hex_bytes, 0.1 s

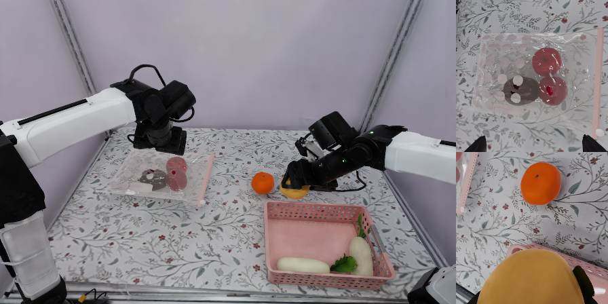R 178 498 452, -41 85 34, 91 35 22, 72. L -190 442 548, -18 83 53, 98 22 -1, 80. Camera 668, -1 64 76, 100 1 0

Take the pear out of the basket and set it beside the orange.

86C86B8577D07CA7FD43C80080080080080080019F
